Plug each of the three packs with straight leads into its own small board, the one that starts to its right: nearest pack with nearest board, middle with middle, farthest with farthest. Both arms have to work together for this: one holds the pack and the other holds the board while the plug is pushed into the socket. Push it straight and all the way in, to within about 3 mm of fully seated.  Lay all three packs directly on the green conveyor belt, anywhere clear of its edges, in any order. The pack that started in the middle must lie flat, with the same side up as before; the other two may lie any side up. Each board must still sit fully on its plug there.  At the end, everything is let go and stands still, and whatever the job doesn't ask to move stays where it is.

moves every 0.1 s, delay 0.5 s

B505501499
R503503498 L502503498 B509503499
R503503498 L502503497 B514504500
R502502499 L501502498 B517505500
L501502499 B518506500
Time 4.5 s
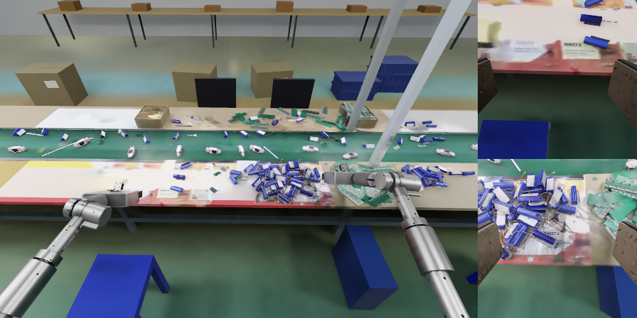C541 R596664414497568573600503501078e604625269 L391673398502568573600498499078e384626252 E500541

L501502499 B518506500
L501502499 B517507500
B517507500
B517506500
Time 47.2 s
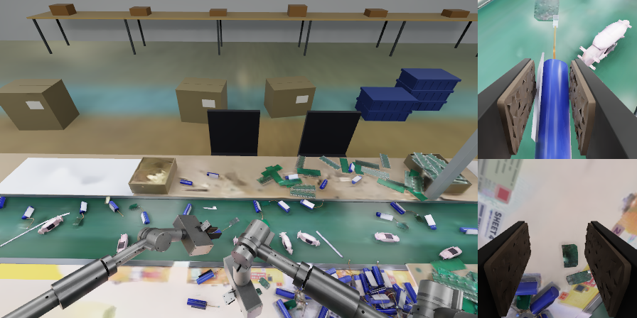C542 R503703311500600501457499590037e585628271 L480707373562565543556500417022e387628267 E500541

L500500505
L499500504
L499499503
hold
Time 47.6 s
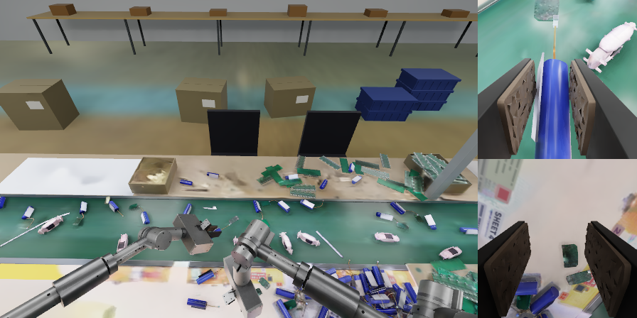C542 R503703311500600501457499590037e585628271 L480707375563564544557500418022e388628268 E500541

hold
hold
R504504503 L500506500
R507508506500498500500 L500511500
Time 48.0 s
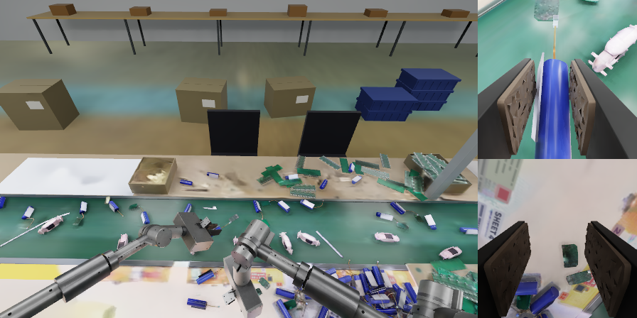C542 R503703311500600501457499590037e585628271 L480707377563564544557501418022e388627270 E500541

R508509508 L501512500
R508509508500498500500 L501511500
R508508507 L500510500
R508507507500499500500 L500509500
R507507507500498500500 L501507501
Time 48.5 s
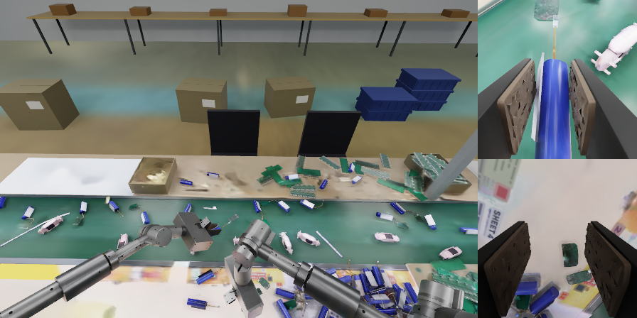C542 R504704311500600501457499590037e586628272 L479708377562564544557501418022e388627271 E500541

R507508506 L501506500
R507507506500499500500 L500506500
R506506506 L500505500
R505505505500499500500 L500504500
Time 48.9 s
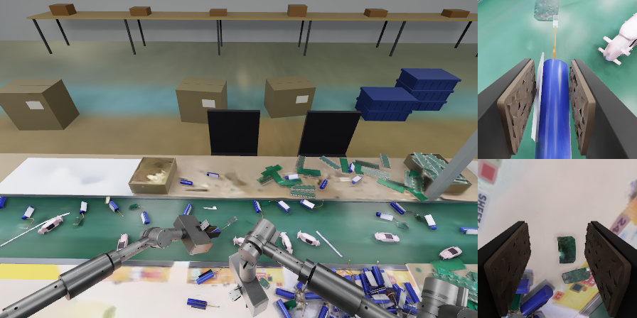C542 R507707315500600501455499589037e588628273 L479713378562564544557501418022e389627272 E500541

R505505504 L500504500
R505505504500499500500 L500504501
R504504503 L501503501
R503503503500499500500 L501503500
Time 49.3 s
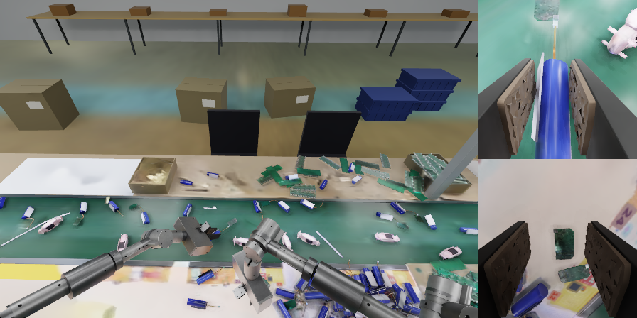C542 R510710317500600501453499588037e590628274 L479716378562565544557501418022e389627274 E500541

R502502502 L500502500
R502502502 L500502500
R502503502
R502503502500499500500 L500501500
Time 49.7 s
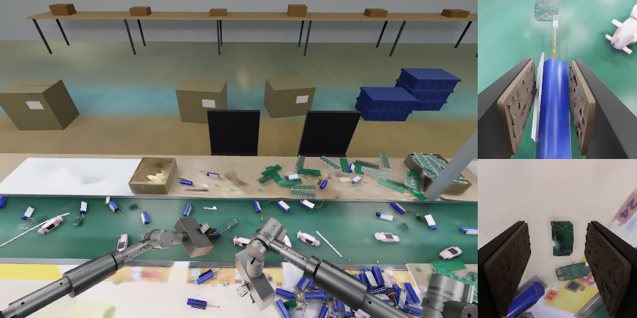C542 R512712319500600501451499587037e591628274 L479718378562565544557501418022e390626274 E500541

R503503503 L500502500
R503503503 L500502500
R503503503 L501502500
R502503503500499500500 L501502501
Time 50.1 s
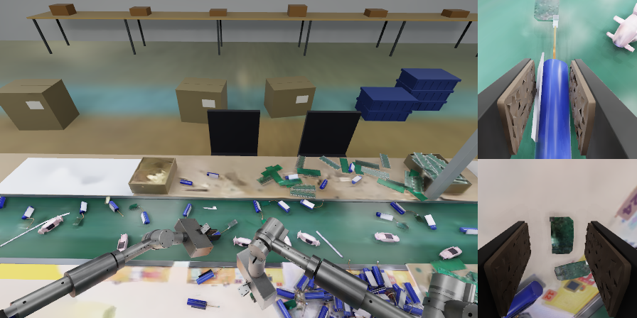C542 R513713320500600501451499587037e592628275 L479719378562565544557501418022e390626275 E500541

R502503502 L500502500
R502502502 L500501500
R503503502500499500500 L500501500
R502502502 L500502500
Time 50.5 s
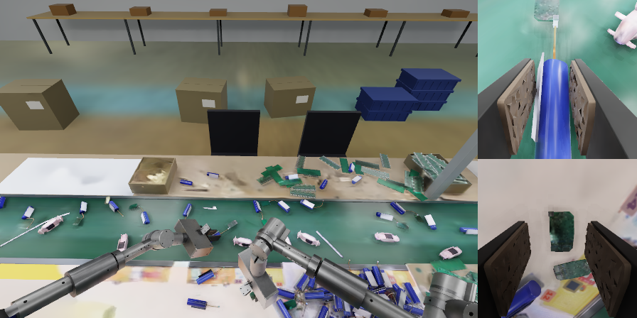C542 R515715321501600501450499587037e593628275 L479719378562564544557501418022e391626275 E500541

hold
hold
hold
hold
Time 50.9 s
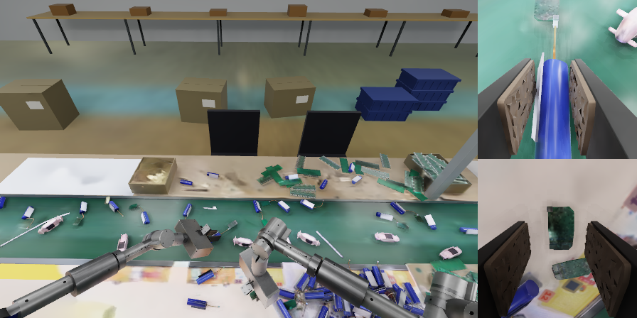C542 R516716322501600501449500586037e593628275 L479720378562564544557501418022e391626276 E500541

L500500500500500500522
L500500500500500500522
L500500500500500500513
hold
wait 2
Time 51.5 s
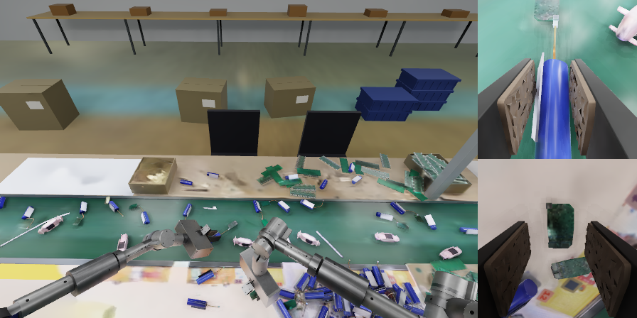C542 R516716322501600501449500586037e593628276 L479720378562564544557501418026e391626276 E500541

L499494500
L498488499
L497487498
L497488497
L497488497
L497491498
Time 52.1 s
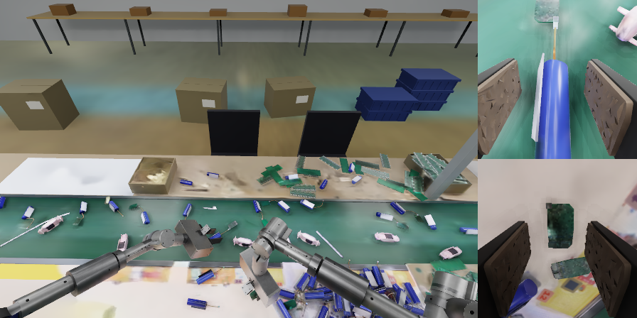C542 R516716322501600501449500586037e593628276 L479720378562564544557501418043e391626275 E500541

L497491498
L498488498
L497487498
L497488498
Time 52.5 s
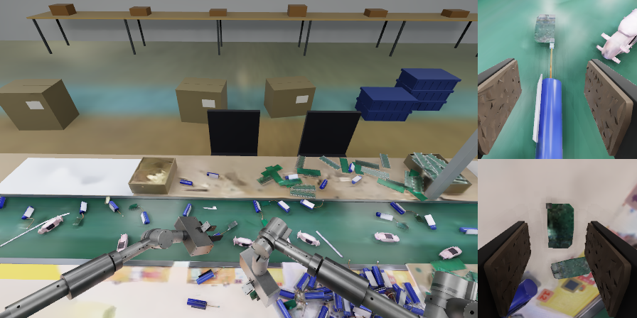C542 R516716322501600501449500586037e593628276 L480713377563564544557501418043e389627273 E500541

L497488498
L497488498
L498492499
L499498500
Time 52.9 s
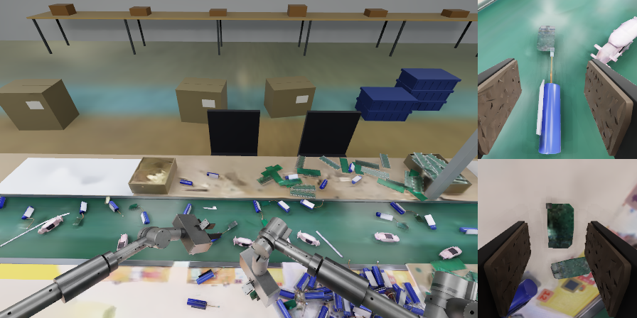C542 R516716322501600501449500586037e593628276 L479708376563564544557501418043e387627270 E500541

hold
hold
hold
hold
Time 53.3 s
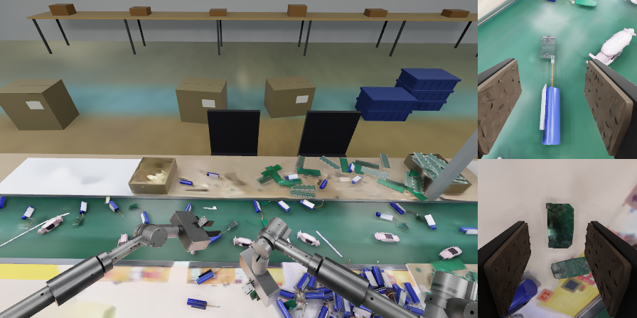C542 R516716322501600501449500586037e593628276 L478703376563564544557501418043e385627267 E500541

L499501497e499500499
L497505490500504501500e495499498
L494510480499508503500e490498498
L493512472498511504500e486497498
L491514464499515504500e483497497
L490514456499517504500e480496495
L489513450498519503500e478495495
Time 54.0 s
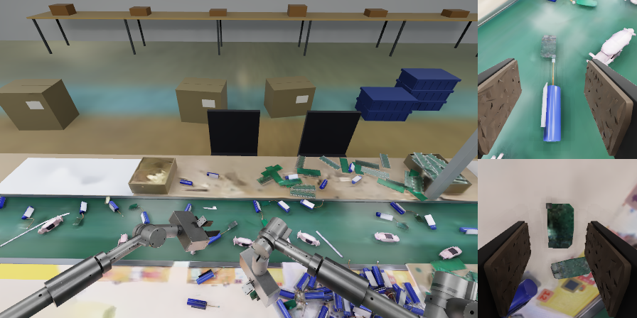C542 R516716322501600501449500586037e593628276 L477703375563564544556501417043e384627267 E500541

L489510446498520501500e478494495
L489506443498520499500e477493494
L490504444499520498500e478493494
L490501447499519497500e480493495
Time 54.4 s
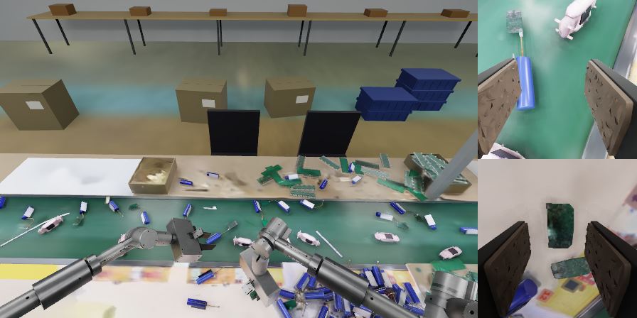C542 R516716322501600501449500586037e593628276 L474708362566568530539503408043e378626266 E500541

L491497452499516496500e482493495
L492496460499513496500e485494495
L494496470499510497500e490495497
L496497483499505498500e494497498
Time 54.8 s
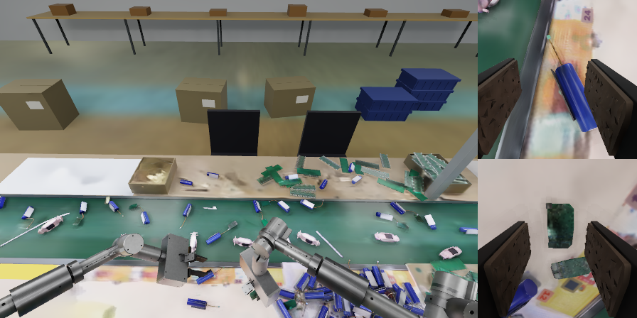C542 R516716322501600501449500586037e593628276 L470712338572570507508502400043e368623263 E500541

L498499493e497499499
hold
hold
hold
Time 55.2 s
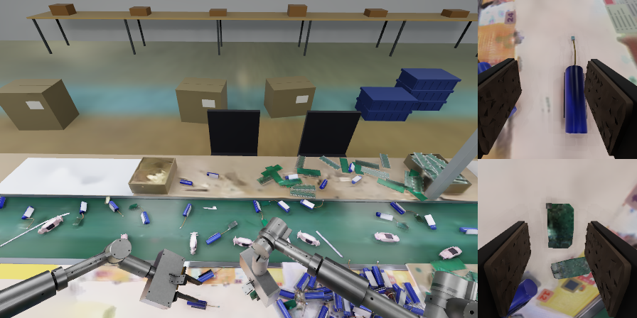C542 R516716322501600501449500586037e593628276 L467711319575566489485501401043e362621261 E500541

hold
R500504500 L502504500
R500507501 L504507499
R500508501 L504507499500499500500
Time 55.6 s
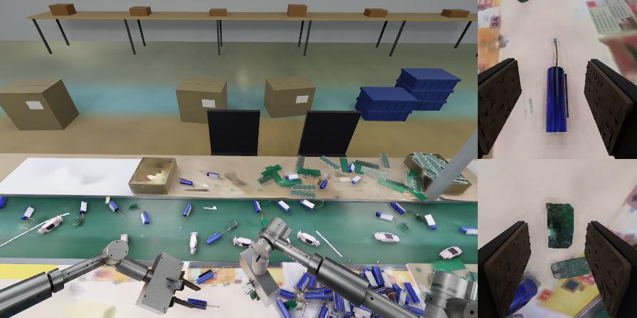C542 R516716322501600501449500586037e593628276 L466710316575565487482501402043e360620261 E500541

R499507501 L504506499
R499506500500499500500 L503506499
R499505500 L503505499500499500500
R500504500 L503504499
R500503500 L502504499
R500504500 L502504500
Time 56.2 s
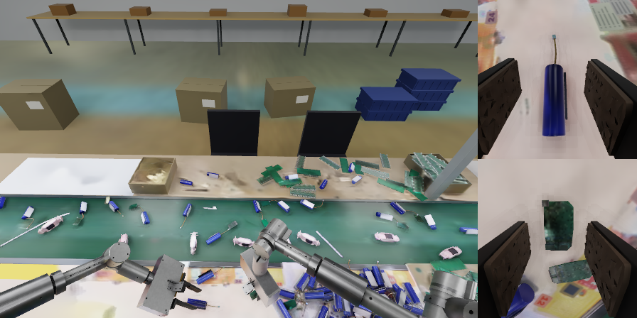C542 R516719323501600501449500586037e593628276 L466713315575565487483500402043e361621261 E500541

R499504500 L502504500
R499503500 L502504499
R500503500 L502504500
R500503500 L503503500
